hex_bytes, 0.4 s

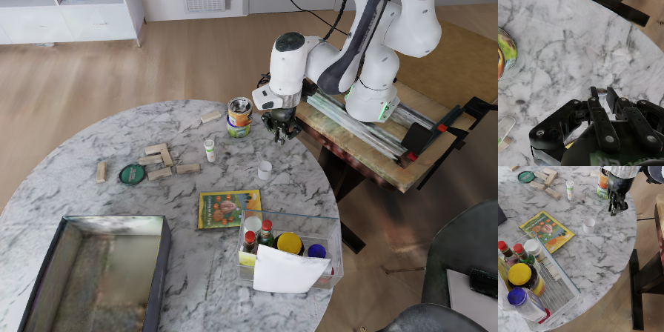R 101 738 665, 1 100 0, 86 -1 -51, 19. Camera 842, 0 80 60, 100 0 0

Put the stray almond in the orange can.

8A35816998087F57DCFED
